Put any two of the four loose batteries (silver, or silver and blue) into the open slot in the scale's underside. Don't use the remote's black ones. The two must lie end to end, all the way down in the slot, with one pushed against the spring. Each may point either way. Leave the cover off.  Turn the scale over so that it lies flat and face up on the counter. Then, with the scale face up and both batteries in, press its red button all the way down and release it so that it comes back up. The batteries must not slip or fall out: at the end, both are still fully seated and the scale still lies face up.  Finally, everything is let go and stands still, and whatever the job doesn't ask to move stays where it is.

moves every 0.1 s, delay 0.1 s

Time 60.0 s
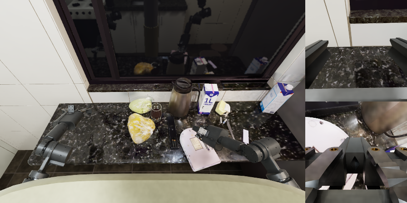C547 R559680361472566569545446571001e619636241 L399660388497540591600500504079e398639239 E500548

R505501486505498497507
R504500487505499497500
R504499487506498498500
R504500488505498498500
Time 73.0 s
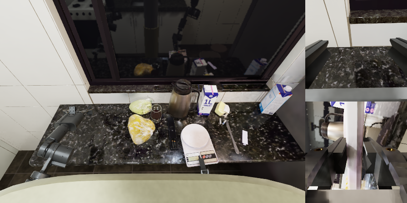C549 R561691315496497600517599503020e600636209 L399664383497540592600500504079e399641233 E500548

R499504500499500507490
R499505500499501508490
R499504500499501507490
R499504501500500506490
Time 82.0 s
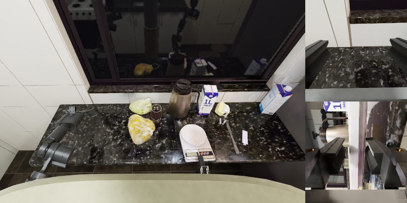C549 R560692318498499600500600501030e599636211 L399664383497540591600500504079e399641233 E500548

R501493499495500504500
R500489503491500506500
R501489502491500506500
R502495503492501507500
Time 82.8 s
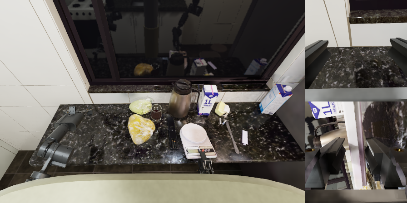C549 R561687320499517599485597483030e607632199 L399664383497540591600500504079e399641233 E500548

R502500504496501503500
R502500505496501504500
R502500504496501504500
R502500504497501503500
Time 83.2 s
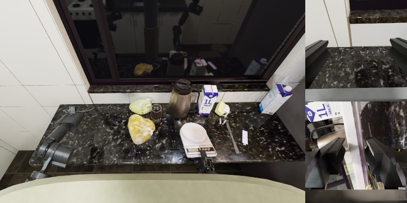C549 R562687322499523597480595477030e608631197 L399664383497540591600500504079e399641233 E500548

R502500503497501503500
R501500502497500502500
R501500502497500502500
R501500503497501503500
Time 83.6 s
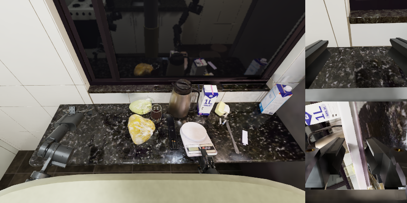C549 R562687323499527596476593473030e607630196 L399664383497540591600500504079e399641233 E500548

R501500504497501503500
R501500504497501503500
R502500503497501503500
R502500503497501503500
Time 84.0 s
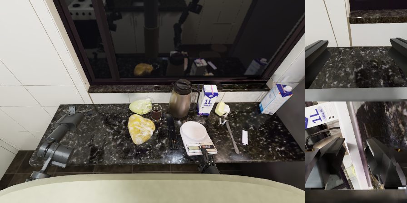C549 R563687325499531595472591470030e606630195 L399664383497540591600500504079e399641233 E500548

R501500503497501503500
R501500503497501503500
hold
hold
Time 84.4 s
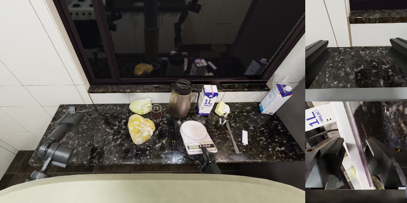C549 R563687326498535594469589466030e604629193 L399664383497540591600500504079e399641233 E500548

hold
hold
R499501500502497495500
R499502500505494491500
R498502500506493490500
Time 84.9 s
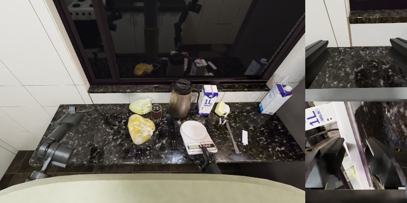C549 R564687326498533594473591467030e606629194 L399664383497540591600500504079e399641233 E500548

R498501501505493489500
R499502501505494489500
R499502501505494489500
R498501501506493489496
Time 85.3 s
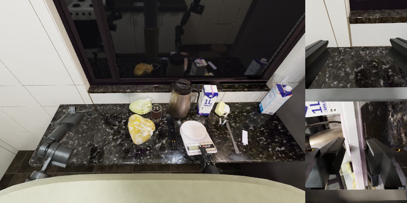C549 R563689326493527596490596472030e612631198 L399664383497540591600500504079e399641233 E500548

R498501500506493490500
R499500501503496494470
R500500501501499498473
R500499500500500500481
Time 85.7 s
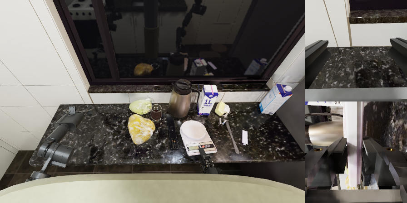C549 R562689326489522597503598478020e615631202 L399664383497540591600500504079e399641233 E500548

R500499500500500500481
R501500500500500500481
R500502495501501500490
R499505489503502500490
R499503491
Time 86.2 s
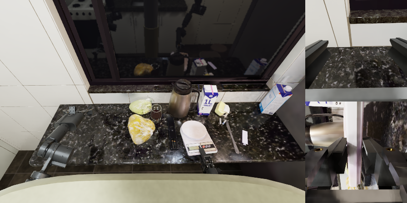C549 R563689325490521597503598479020e615631202 L399664383497540591600500504079e399641233 E500548

R499503491502501500490
R499505489503501501490
R499503492
R499503492502501500490
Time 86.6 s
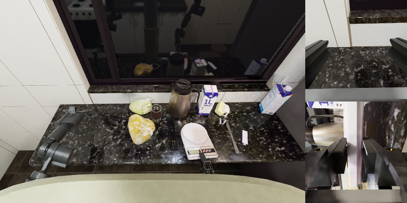C549 R562691321492517598502599483020e613632202 L399664383497540591600500504079e399641233 E500548

R499505489503502500490
R499503492
R499504493503501500490
R499506490504501500490
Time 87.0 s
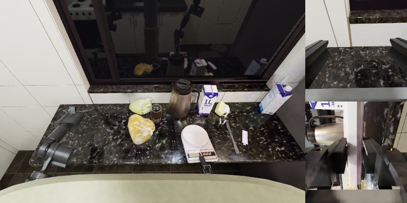C549 R562693317493514599501599486020e610633203 L399664383497540591600500504079e399641233 E500548

R499507494505501500490
R500509499506500500490
R499508501506500500490
R499507501506500500490
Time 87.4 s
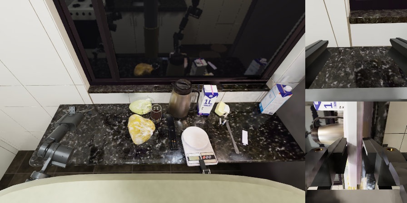C549 R562697315494506600501600494020e604635208 L399664383497540591600500504079e399641233 E500548

R499506501505500500490
R499505502505500500490
R499502502
R499498502
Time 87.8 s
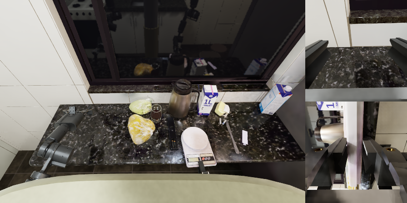C549 R562700314494500600500600500020e597638216 L399664383497540591600500504079e399641233 E500548

R500499500500500500528
R500500500500500500528
R501500500500500500526
R501500500500500500509
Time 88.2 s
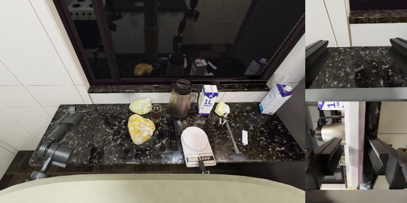C549 R561700315494499600500600501042e596638217 L399664383497540591600500504079e399641233 E500548

R500500500
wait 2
R500499497
R500499494
R501500493
R501500493
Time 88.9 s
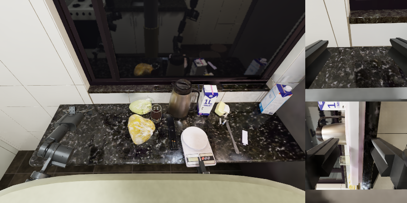C549 R561699314494499600500600501046e596638216 L399664383497540591600500504079e399641233 E500548

R500500494
R500500495
R500500496
R500500496
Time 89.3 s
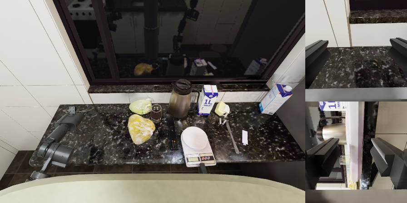C549 R562700312494499600500600501046e596637215 L399664383497540591600500504079e399641233 E500548

R500499496
R500500496
R500500496
R500500496
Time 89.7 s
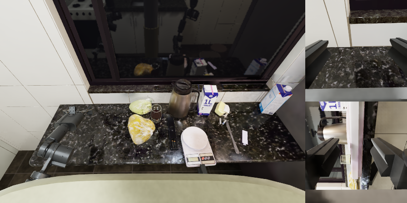C549 R562700310494499600500600501046e596637215 L399664383497540591600500504079e399641233 E500548

R500500496
R500499497
R500499496
R500500496
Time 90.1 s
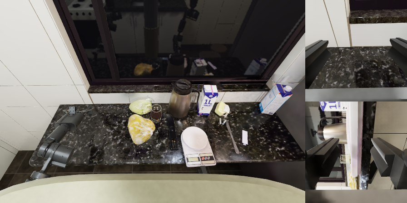C549 R562700308494499600500600501046e596637214 L399664383497540591600500504079e399641233 E500548

R500500496
R500500497
hold
hold
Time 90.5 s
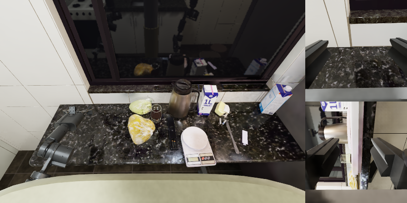C549 R562699307494499600500600501046e596637213 L399664383497540591600500504079e399641233 E500548

hold
hold
R501494501500500500491
R502488502500500500491
R503490501500500500493
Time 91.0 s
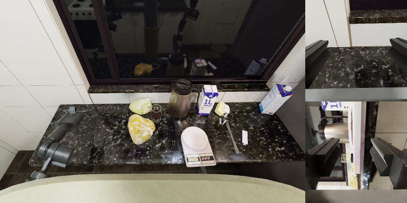C549 R562698307494499600500600501040e598637212 L399664383497540591600500504079e399641233 E500548

R503492504499500500496
R502492508
R501495509
R500499509
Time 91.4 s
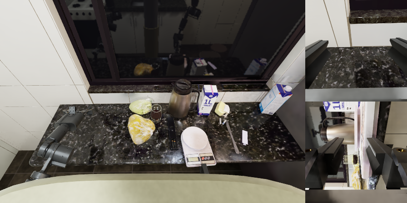C549 R563694310494499600500600501033e602635208 L399664383497540591600500504079e399641233 E500548

R499500509
R500500508
R500500507
R500500506
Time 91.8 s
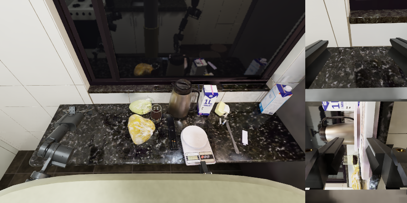C549 R562694312494500600500600500032e603636209 L399664383497540591600500504079e399641233 E500548

R500500506
R500499506
R500499505
R500500504
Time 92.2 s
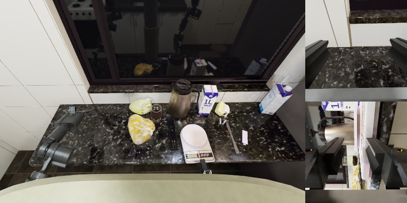C549 R562694315494500600500600500032e603636211 L399664383497540591600500504079e399641233 E500548

R500500503
R500500504
R500500504
R500500504
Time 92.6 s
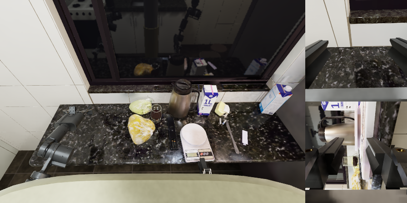C549 R562694316494500600500600500032e603636211 L399664383497540591600500504079e399641233 E500548

R500500504
R500499505
R500500504
R500500504
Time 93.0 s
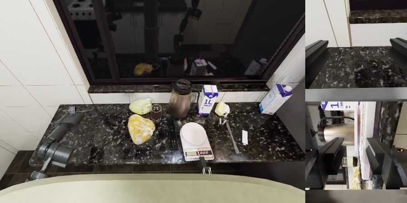C549 R562694318494500600500600500032e602637212 L399664383497540591600500504079e399641233 E500548

R500500504
R500500504
R500499502
hold
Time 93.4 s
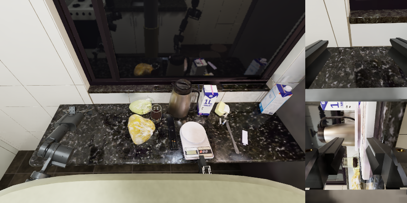C549 R562694319494500600500600500032e602637213 L399664383497540591600500504079e399641233 E500548

hold
hold
R500496496
R500491492
R501494494499500501500
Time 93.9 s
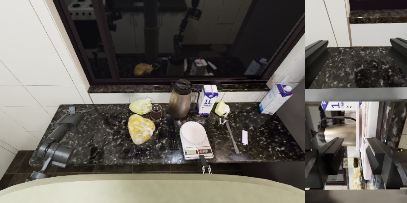C549 R562693319494499600500600501032e603636212 L399664383497540591600500504079e399641233 E500548

R501493500495500504500
R501489503492500506500
R501489502492500506500
R501494506492501506500
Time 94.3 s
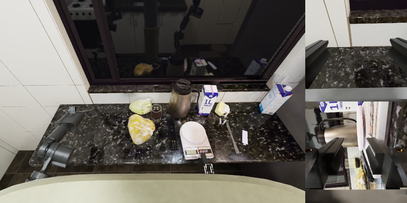C549 R562689319494506600494600493032e609634205 L399664383497540591600500504079e399641233 E500548

R502498509492502507500
R503499509492502506500
R501499506495501504500
R501499506496501504500
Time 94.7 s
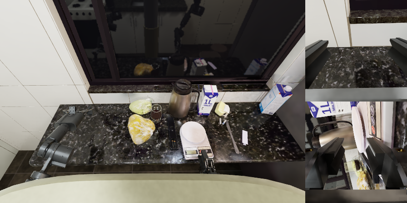C549 R563687323495517598486597483032e612632201 L399664383497540591600500504079e399641233 E500548

R502500507495501504500
R502499508496501504500
R501500507496500503500
R501500506496500503500
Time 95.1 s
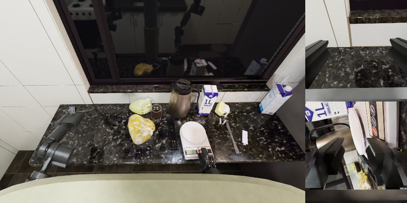C549 R564687325495523597481595477032e612631200 L399664383497540591600500504079e399641233 E500548

R502500505497501503500
R501500503498501502500
R501500503498501502500
R501500504498500502500
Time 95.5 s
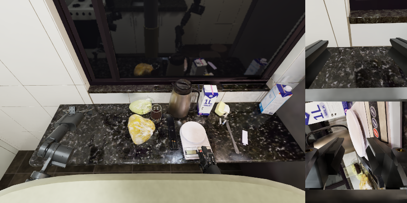C549 R564688327495527596477594473032e612631200 L399664383497540591600500504079e399641233 E500548

R501500504498500502500
R500500504497501502500
R500499504497501502500
R501499503
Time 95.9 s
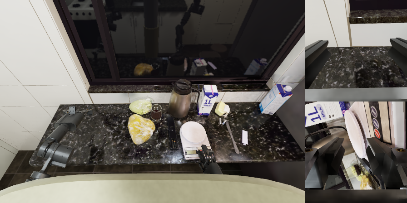C549 R565688329495530595475592470032e611631199 L399664383497540591600500504079e399641233 E500548

R501500503498500502500
R501500504498500502500
R501500504498501502500
R501500504498501502500e491499495
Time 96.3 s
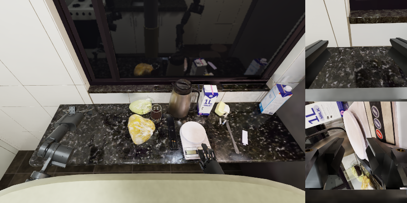C549 R565688331495533594472590467032e610631198 L399664383497540591600500504079e399641233 E500548

R501500503497501502500
R500500502
R499499500
R500499500e505500502
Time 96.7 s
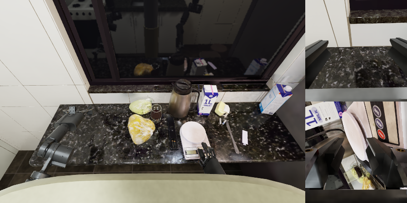C549 R565688332495535593470589465032e606631196 L399664383497540591600500504079e399641233 E500548

Re505500502
hold
hold
hold
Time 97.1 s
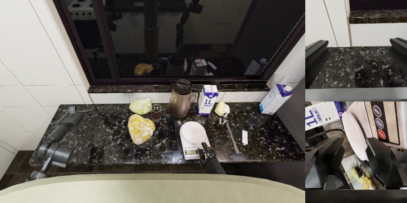C549 R565687332495535593470589465032e607631197 L399664383497540591600500504079e399641233 E500548

hold
R501501500
R501503499
R501504499
R502504500
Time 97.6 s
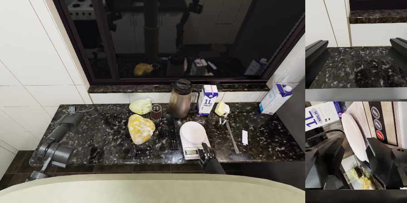C549 R565688331495535593470589465032e607631197 L399664383497540591600500504079e399641233 E500548

R501502500
hold
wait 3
R500501500
R500503500
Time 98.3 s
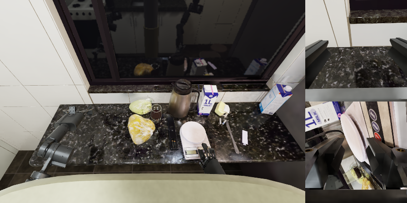C549 R566689331495535593470589465032e608631198 L399664383497540591600500504079e399641233 E500548

R500504500
R500503500
R500503500
R500504500
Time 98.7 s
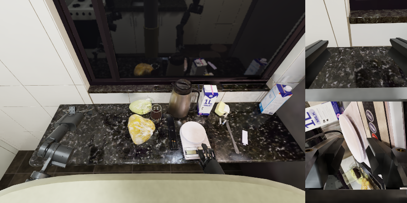C549 R566690331495535593470589465032e609631198 L399664383497540591600500504079e399641233 E500548

R500502500
hold
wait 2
R500495499501499500500
R500489498
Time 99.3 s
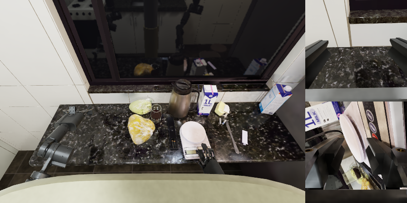C549 R566690332495535594470589466032e609631199 L399664383497540591600500504079e399641233 E500548

R501488497
R501487497501500501500
R501491498
R500492495502500500500
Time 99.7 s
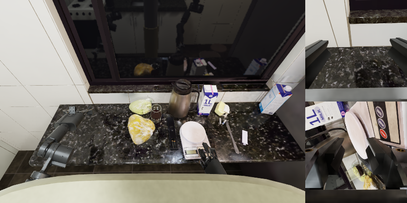C549 R566685331494533594470589466032e610630196 L399664383497540591600500504079e399641233 E500548

R500490491503500499500
R500489490504499499500
R501490490504499499500
R501490491504499499500
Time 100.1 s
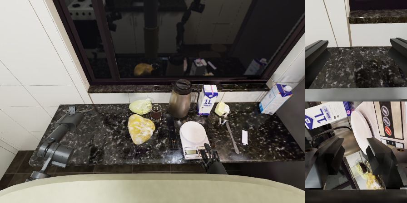C549 R566681327494529596471591471032e613629195 L399664383497540591600500504079e399641233 E500548

R501489491504499499500
R500489491504499499500
R500490491504500499500
R500495495
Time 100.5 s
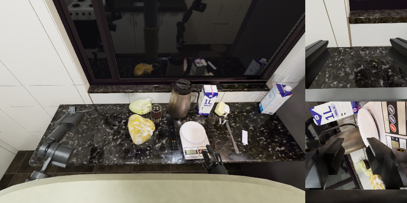C549 R566676324494523597472593476032e617627194 L399664383497540591600500504079e399641233 E500548

hold
hold
hold
hold
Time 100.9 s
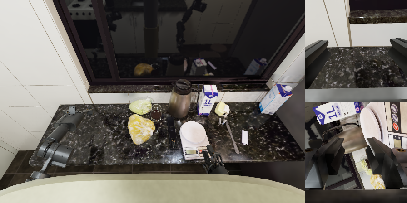C549 R566675323494522597472593477032e618627194 L399664383497540591600500504079e399641233 E500548

hold
hold
hold
hold
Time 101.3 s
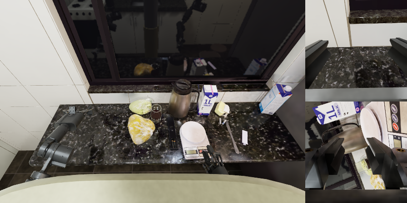C549 R566676323494522597472593477032e618627194 L399664383497540591600500504079e399641233 E500548

hold
hold
hold
hold
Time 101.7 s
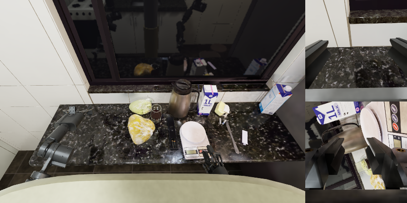C549 R566676323494522597472593477032e618627194 L399664383497540591600500504079e399641233 E500548

hold
hold
hold
hold
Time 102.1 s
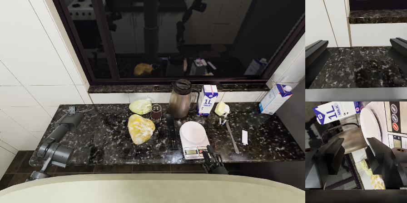C549 R566676323494522597472593477032e618627194 L399664383497540591600500504079e399641233 E500548

done
